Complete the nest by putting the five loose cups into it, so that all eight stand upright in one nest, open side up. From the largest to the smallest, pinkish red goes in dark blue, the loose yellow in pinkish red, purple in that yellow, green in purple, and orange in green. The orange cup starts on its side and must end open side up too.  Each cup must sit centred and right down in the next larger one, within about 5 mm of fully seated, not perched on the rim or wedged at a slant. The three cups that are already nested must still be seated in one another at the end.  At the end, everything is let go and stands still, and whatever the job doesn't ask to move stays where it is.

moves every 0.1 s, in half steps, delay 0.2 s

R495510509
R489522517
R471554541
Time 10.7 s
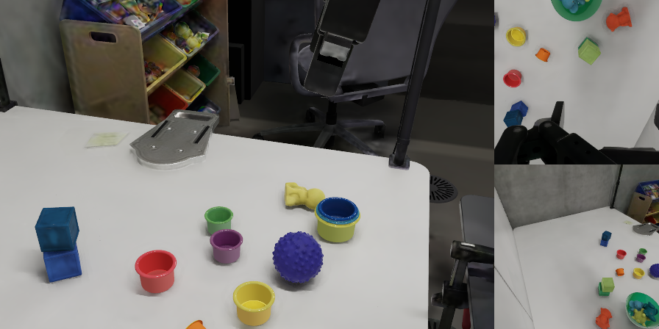C532 R515542343475597499485495401087e650462349

R456580565
R440610591501500498500
R431628608501500494500
R425638614503502490500
R420642616501502489500
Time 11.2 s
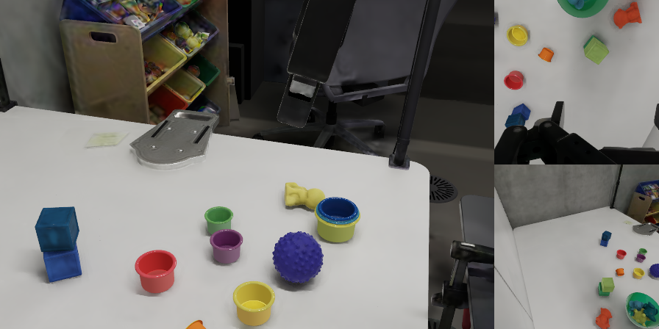C532 R509555352476597498483494402087e639460351

R415642613502502488500
R411638611500502487500
R407636611500502487500
R406638613500502487500
R405640615502502488500
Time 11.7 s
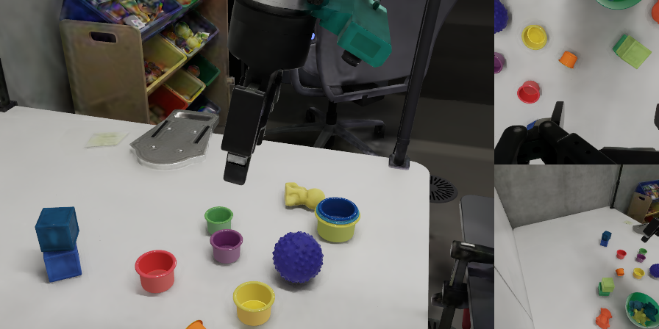C532 R500579370483599499479495402087e614459357

R404642617503502486500
R404642617503502486500
R404642617502502488500
R404644617502500488500
R405644619501500489500
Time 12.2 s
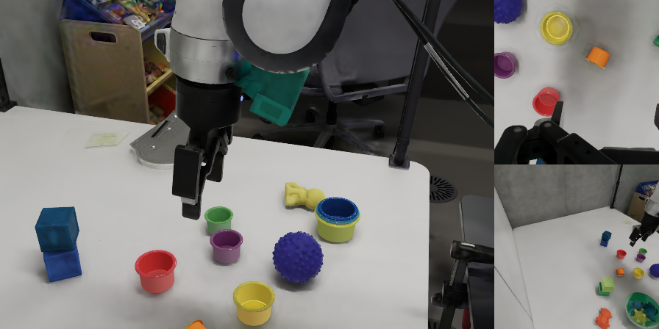C532 R486606391493600499475497403087e583472369

R409644615503500490500
R415644613503500490500
R427630595503498490500
R438616578502498492500
R453586554501498494500
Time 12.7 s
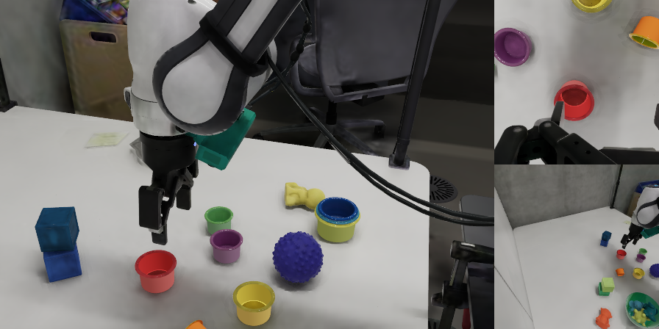C532 R473632410498600499472499404087e562492379

R467560537
R478532524
R486512518
R492500514
R497494514
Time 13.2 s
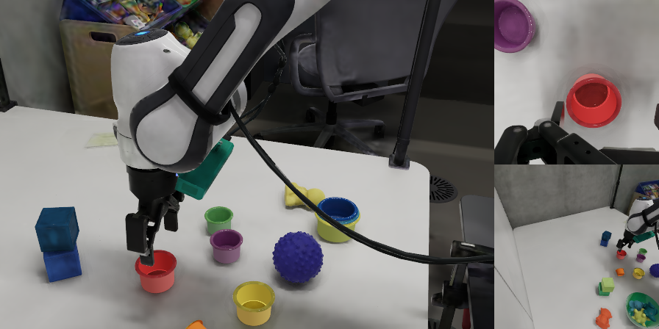C532 R468645415499600499471499404087e555506384

R500496513
R501498512
R502502508
R502504505
R502506501
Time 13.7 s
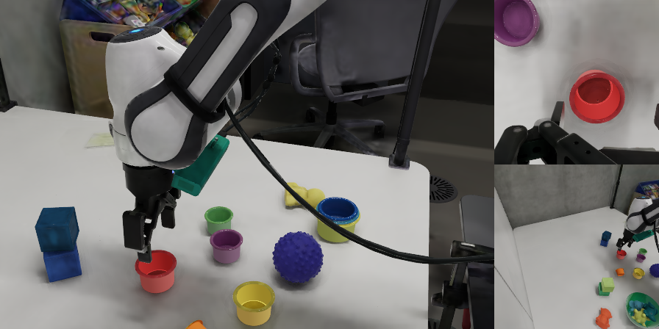C532 R467644416500600500472500404087e555507384

R500506500
R499504497
hold
hold
hold
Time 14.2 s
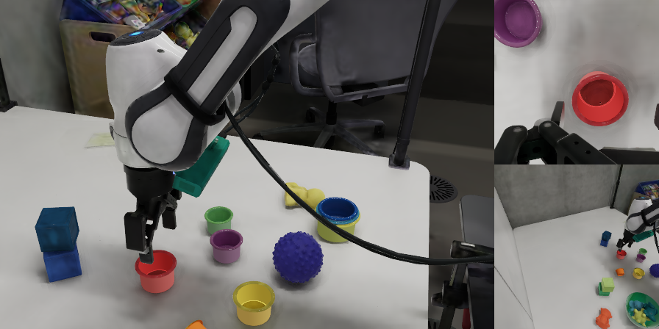C532 R467645417501600500473500404087e554508384

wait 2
R495510502
R488520505
R485526508
R485530508
R487524507
R493514505
R495506504
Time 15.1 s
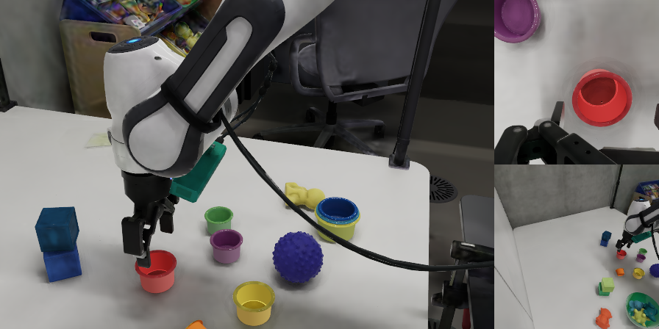C532 R466648417501600500473500404087e553511385

R496502503
hold
hold
hold
R501502503
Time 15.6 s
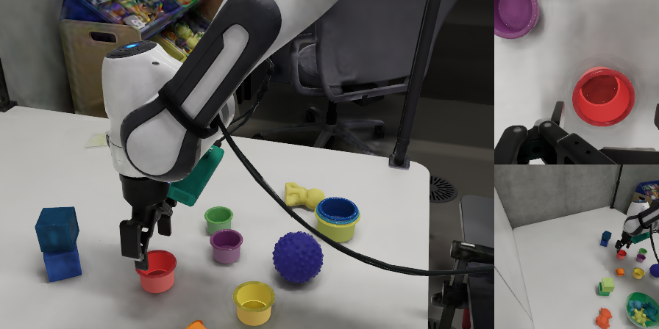C532 R465649418500600500473500404087e553513385

R501504503
R501504503
R502518501
R500532500
R500542500
R497546501
R495538502
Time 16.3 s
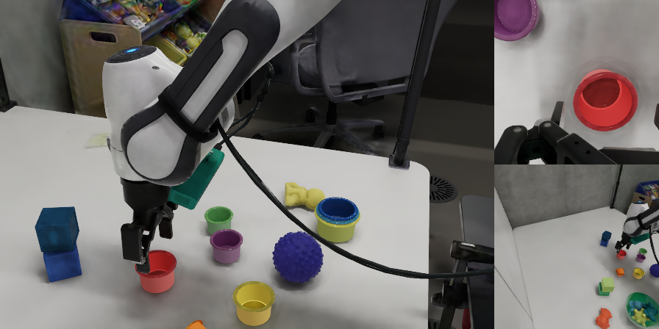C532 R465652418501600500473500404087e552514385

R491528504
R489514503
R488506505502500505500
R489500503502500505500
R491500504502500505500
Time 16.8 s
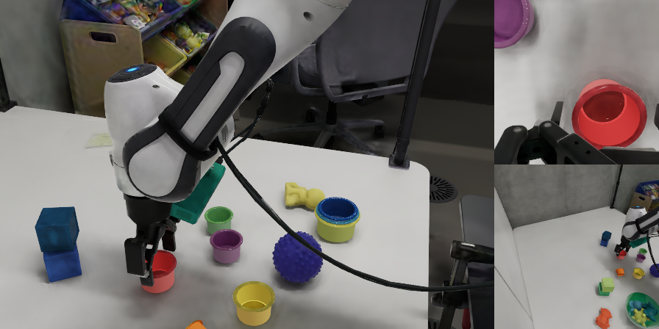C532 R466658418503600499473500404087e551519386

R492500502
R494500503
R495502502502500505460
R497502501501500503460
R503502499502500501460
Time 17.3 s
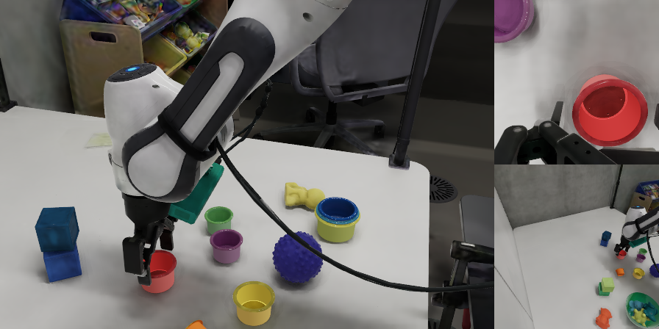C532 R465657418501600500473500404085e551519386

R504500497500500500460
R504500497500500500460
R504500497500500500460
R505500498500500500460
R505500498
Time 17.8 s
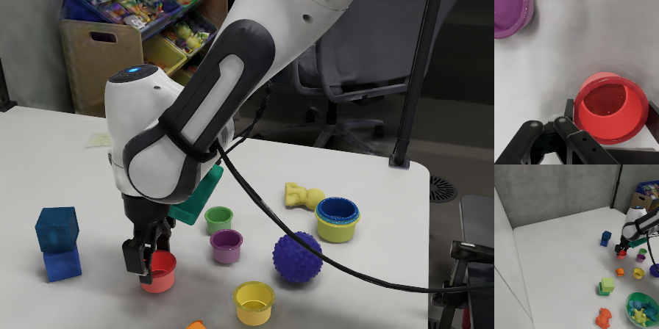C532 R464658418500600500473500404069e551518386

R505500498
R505500498
R505486498
R505472498
R511434501
R519394503
R549360515
R583342524
R630360537
R663386544497500494490
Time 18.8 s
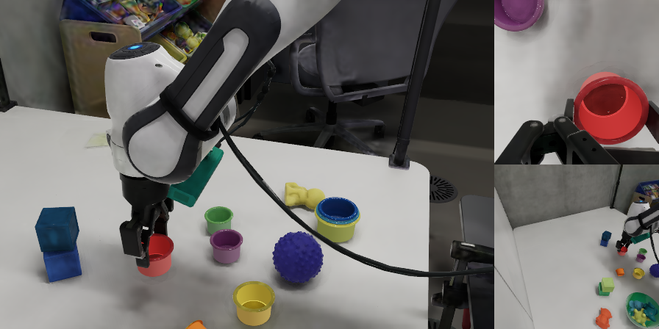C532 R465645421498600501473501404069e555509386

R685420549497500494490
R689446549
R688460548
R682464545
R675462546
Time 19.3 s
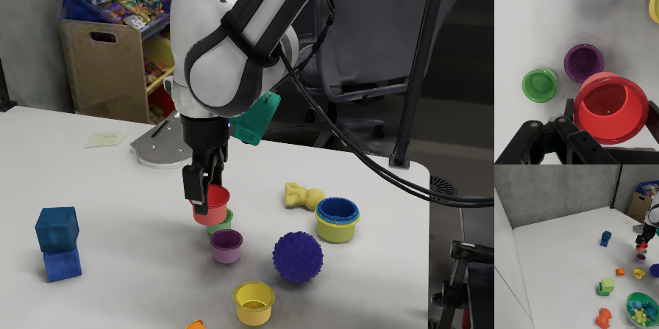C532 R490633433500600501473501404069e567491389

R672458546
R667460548
R666464550
R653494545
R638520542
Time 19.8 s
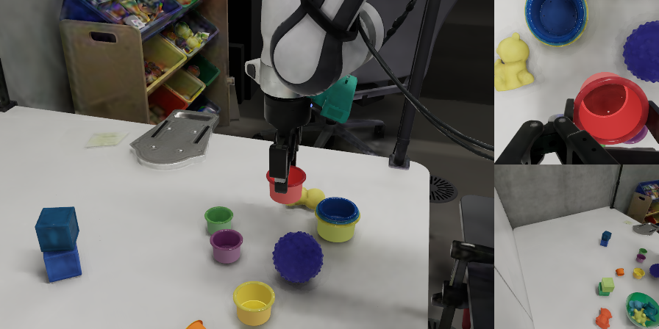C532 R526630446502600501473501404069e582481394

R595548526
R556568514
R519562503
R497556501
R487534502
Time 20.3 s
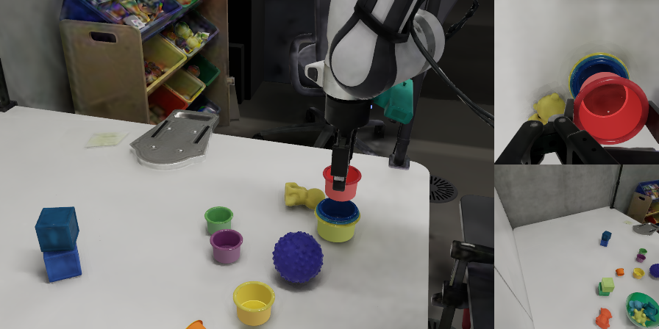C532 R546638452502600501474501403069e588480399

R483514507
R481502510
R479496509
R482496508
R483498507
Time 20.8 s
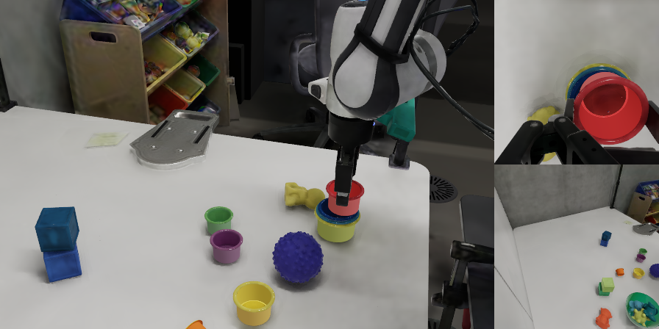C532 R547643451502600501474501403069e586483402

R486500504
R490502502
R496504500
R500506500
R503504499
